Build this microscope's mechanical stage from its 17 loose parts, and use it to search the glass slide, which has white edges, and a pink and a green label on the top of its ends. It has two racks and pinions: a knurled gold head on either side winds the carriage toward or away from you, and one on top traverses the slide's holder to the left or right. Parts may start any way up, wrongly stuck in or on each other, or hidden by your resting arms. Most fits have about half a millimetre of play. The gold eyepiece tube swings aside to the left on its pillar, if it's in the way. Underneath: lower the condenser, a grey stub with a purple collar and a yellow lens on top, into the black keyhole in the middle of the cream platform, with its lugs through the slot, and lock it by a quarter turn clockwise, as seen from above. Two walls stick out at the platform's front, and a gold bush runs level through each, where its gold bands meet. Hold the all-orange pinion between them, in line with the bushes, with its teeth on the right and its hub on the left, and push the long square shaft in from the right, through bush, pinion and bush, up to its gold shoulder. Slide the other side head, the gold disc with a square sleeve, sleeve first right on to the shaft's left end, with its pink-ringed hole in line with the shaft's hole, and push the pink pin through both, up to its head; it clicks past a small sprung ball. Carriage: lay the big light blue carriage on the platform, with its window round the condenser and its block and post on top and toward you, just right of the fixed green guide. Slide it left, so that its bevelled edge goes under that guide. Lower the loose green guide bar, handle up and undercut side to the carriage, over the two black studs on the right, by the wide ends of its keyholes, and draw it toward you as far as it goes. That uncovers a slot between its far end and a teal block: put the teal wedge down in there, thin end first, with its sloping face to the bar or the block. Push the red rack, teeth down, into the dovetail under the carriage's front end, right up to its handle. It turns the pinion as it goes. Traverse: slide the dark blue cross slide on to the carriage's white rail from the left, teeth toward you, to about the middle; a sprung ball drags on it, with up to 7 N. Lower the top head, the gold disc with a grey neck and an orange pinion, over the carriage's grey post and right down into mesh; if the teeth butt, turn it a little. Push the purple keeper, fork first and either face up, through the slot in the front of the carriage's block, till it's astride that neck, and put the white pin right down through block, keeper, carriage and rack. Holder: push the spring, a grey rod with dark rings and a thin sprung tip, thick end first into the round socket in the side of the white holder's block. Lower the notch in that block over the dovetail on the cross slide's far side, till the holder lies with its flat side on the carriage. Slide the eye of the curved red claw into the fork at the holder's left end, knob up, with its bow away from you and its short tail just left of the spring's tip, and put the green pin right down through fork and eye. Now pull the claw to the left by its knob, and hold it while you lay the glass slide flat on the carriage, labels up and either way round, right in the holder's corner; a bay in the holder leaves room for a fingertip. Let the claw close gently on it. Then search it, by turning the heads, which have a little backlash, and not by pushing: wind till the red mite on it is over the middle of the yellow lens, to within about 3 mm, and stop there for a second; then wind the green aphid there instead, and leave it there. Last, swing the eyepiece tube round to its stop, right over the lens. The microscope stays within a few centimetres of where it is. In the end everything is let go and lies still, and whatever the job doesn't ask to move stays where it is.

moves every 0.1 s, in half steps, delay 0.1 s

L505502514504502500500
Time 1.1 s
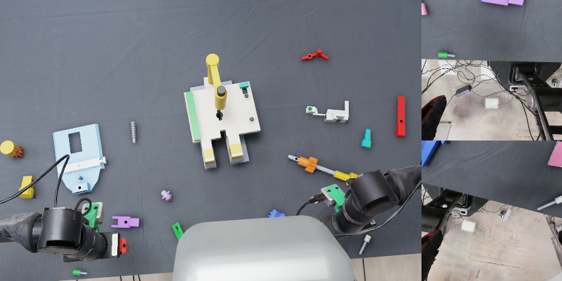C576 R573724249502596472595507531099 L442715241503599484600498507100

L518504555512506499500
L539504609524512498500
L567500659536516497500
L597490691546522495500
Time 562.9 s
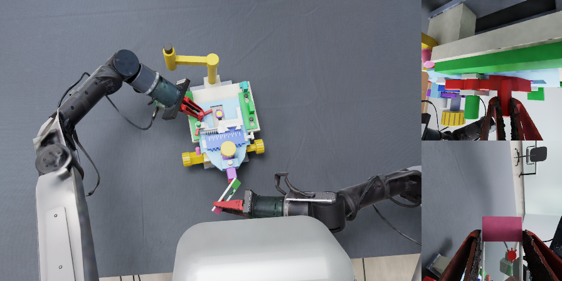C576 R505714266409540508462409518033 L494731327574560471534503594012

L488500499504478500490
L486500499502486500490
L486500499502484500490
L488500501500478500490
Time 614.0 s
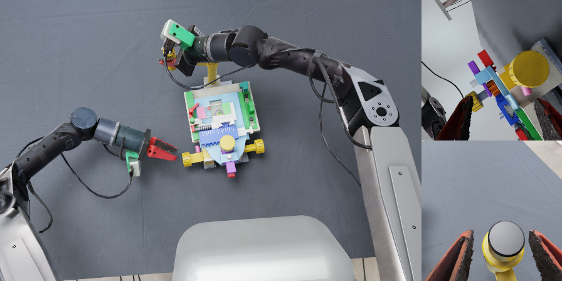C576 R472704355422557526532500595043 L477737301593527473492582556055

R500500498500500500488
R500500500500500500489
R500500500500500500493
hold
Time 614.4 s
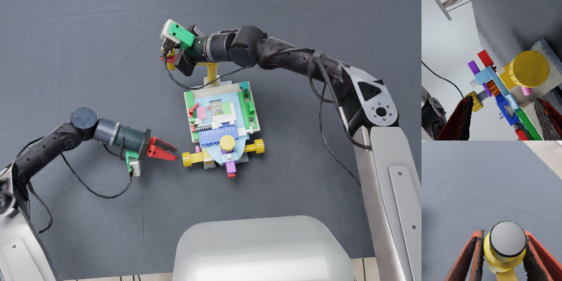C576 R472704355422557527533501595028 L477737301593527473492582556055

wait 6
R501500486500494500495
R500500474500486500508
R500500474498486500500
R502498472498488500500
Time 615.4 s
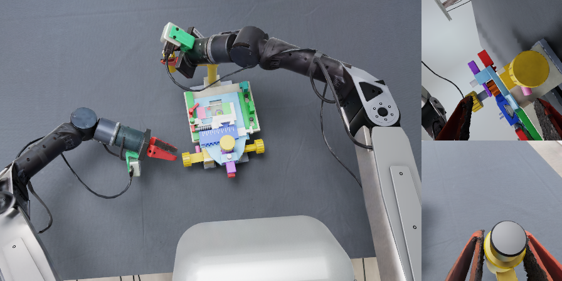C576 R472704353420556522527500596028 L477737301593527473492582556055

R502500466498486500500
R504500472498488500500
R506500474498488500500
R508500468498484500500
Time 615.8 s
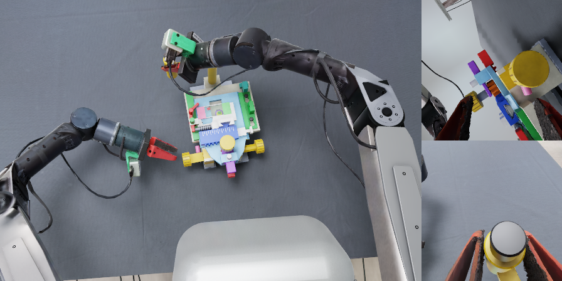C576 R472704348419556516520500598028 L477737301593527473492582556055

R506500474498488498500
R510500475498488498500
R512502469498484498500
R512502475498488500500
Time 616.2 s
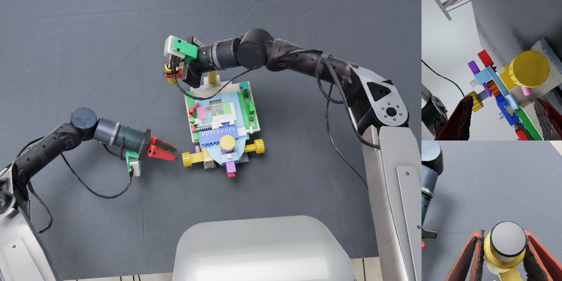C576 R473704344418556509511500599028 L477737301593527473492582556055

R512502475498488498500
R516502471498484498500
R514502475498488498500
R516500477498488500500
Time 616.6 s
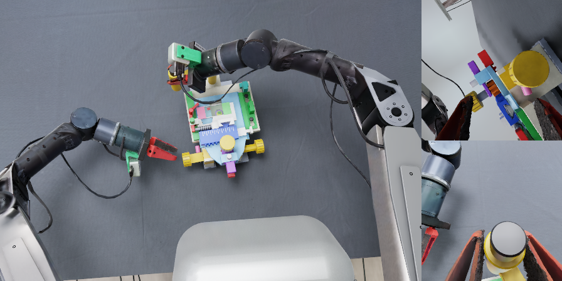C576 R475704340417556502502500600028 L477737301593527473492582556055

R520502473498484500500
R517502479498488498500
R519502479498488498500
R524502474498484498500
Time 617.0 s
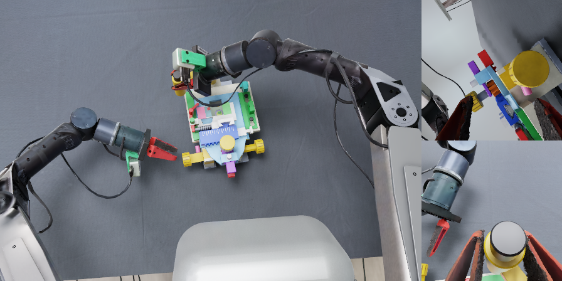C576 R478704336417556495494500600028 L477737301593527473492582556055

R519502479498488498500
R523502484498488498500
R527500480498484498500
R523500486498488498500
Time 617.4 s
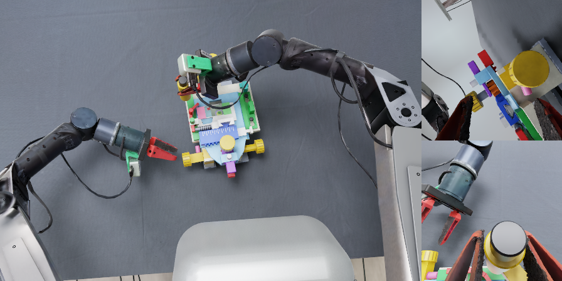C576 R482704332418556486483500599028 L477737301593527473492582556055

R523500488498488498500
R527500484498484498500
R523500488498488500500
R525500490498488500500
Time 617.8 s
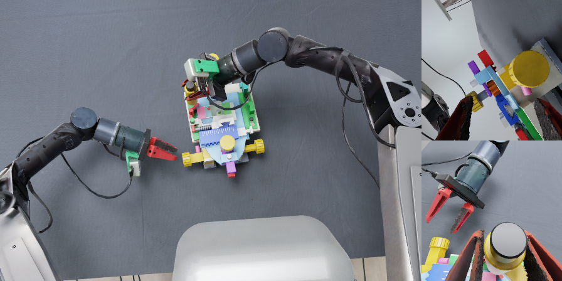C576 R486704329420556480476500597028 L477737301593527473492582556055

R531500488498486498500
R527500492498490498500
R526500494500490498500
R528500494500488500500
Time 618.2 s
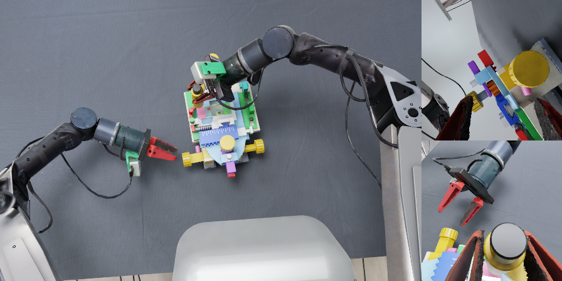C576 R489704327422556474468499595028 L477737301593527473492582556055

R528500494498488498500
R526500496498488498500
R526500496498488498500
R524500498498490498500
